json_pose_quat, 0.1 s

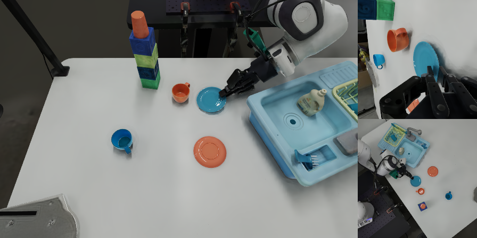R 447 17 27, 19 -74 -64, -16 62 -77, 16. Camera 813 -144 558, -46 1 -89, 3 100 0
{"arm": {"position": [0.447, 0.017, 0.027], "rotation": [0.055, -0.114, 0.898, -0.421], "gripper": 0.016}}

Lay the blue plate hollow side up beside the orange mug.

{"arm": {"position": [0.443, 0.025, 0.033], "rotation": [0.050, -0.113, 0.898, -0.421], "gripper": 0.017}}
